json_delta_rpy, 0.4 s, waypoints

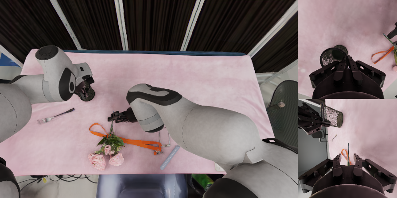R 481 175 55, -12 81 -57, 11 -56 -82, 44. L 593 335 87, 0 -1 -100, -84 -55 0, 5. Camera 290 2 829, 38 1 -93, 7 -100 1

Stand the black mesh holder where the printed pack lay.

{"right": {"position": {"x": 5.0, "y": 10.6, "z": -10.3}, "rotation": {"roll": -0.9, "pitch": -1.0, "yaw": -0.6}}, "left": {"grip": 0.00}}
